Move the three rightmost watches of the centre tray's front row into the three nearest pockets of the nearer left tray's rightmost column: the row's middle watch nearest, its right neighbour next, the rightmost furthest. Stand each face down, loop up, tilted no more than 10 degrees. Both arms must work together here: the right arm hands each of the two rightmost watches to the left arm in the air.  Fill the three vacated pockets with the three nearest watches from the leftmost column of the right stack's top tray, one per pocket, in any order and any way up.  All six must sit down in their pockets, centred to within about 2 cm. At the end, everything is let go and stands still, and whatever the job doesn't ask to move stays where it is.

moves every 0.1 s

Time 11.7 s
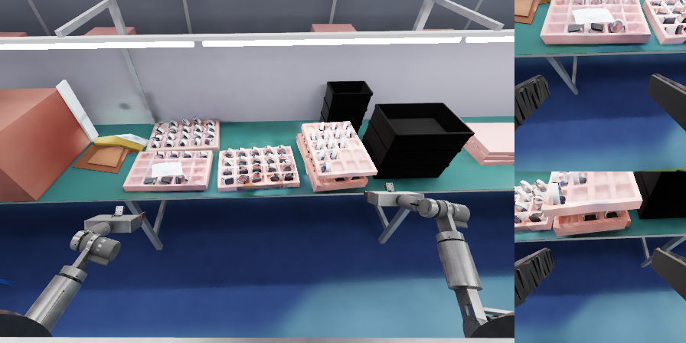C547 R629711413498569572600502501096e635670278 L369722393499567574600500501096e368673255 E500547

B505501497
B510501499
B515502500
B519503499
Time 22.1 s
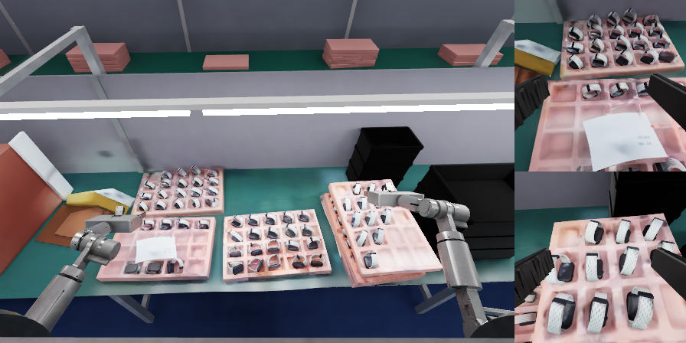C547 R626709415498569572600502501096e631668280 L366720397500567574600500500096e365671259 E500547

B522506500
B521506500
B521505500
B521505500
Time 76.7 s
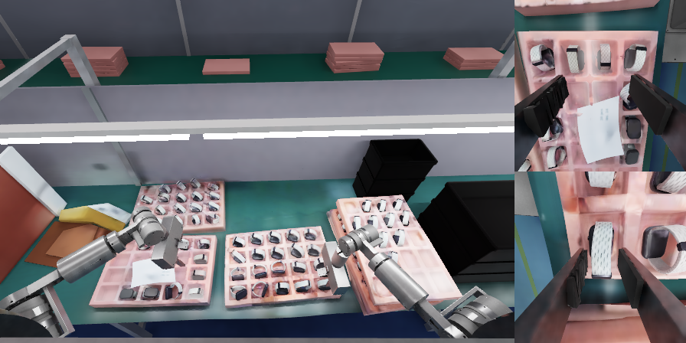C547 R569757341500600500493500600042e617669277 L426735355521598501501500400059e358661293 E500547

R500469500500500500540
R491461497500500500514
R482455493
R474463491
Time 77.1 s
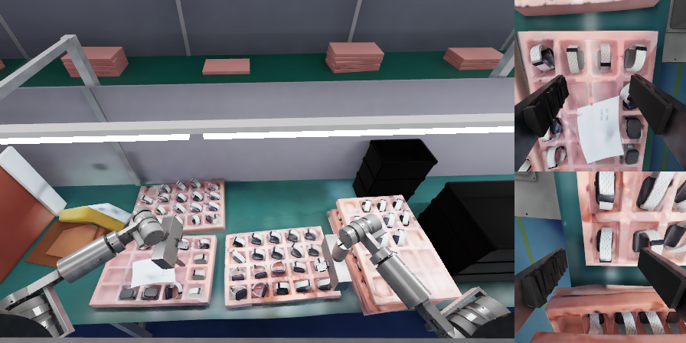C547 R564740338501600499493501600070e615669277 L426735355521598501501500400059e358661293 E500547

R469473489
R474482491
R481489493
R491495496
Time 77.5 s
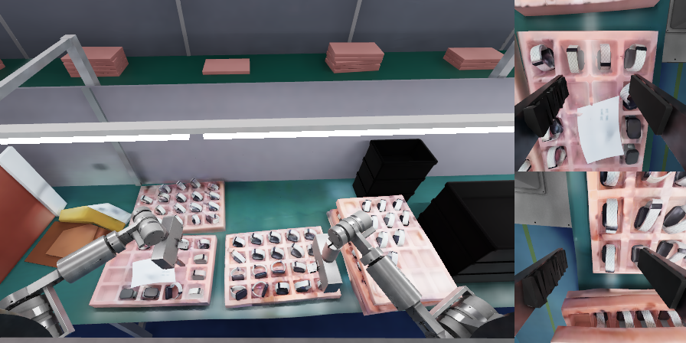C547 R555733335500600500492500600070e608668277 L426735355521598501501500400059e358661293 E500547

R498499500
hold
hold
hold
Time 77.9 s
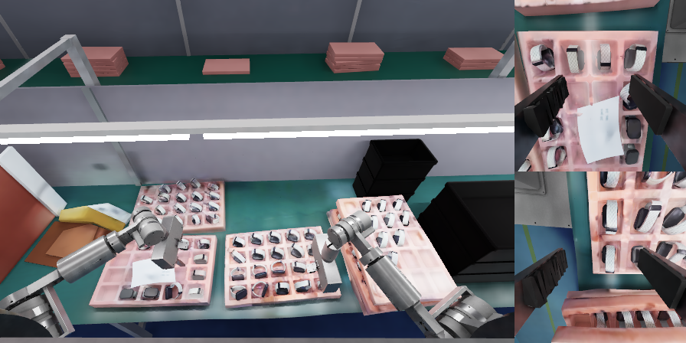C547 R554733335500600500492500600070e608668277 L426735355521598501501500400059e358661293 E500547

hold
hold
hold
hold
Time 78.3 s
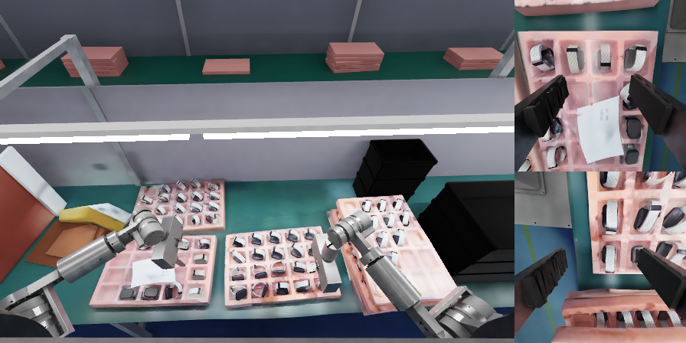C547 R554733335500600500492500600070e608668277 L426735355521598501501500400059e358661293 E500547

hold
hold
hold
hold
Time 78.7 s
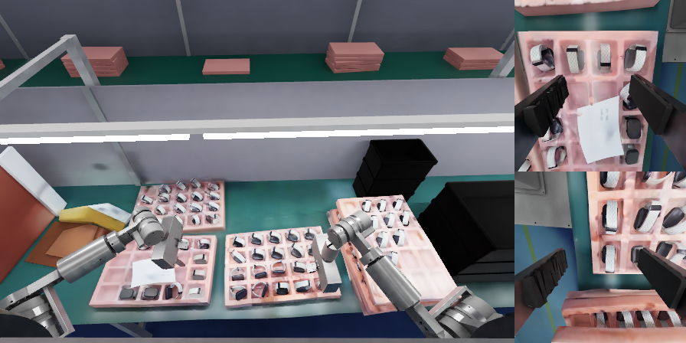C547 R554733335500600500493500600070e608668277 L426735355521598501501500400059e358661293 E500547

done
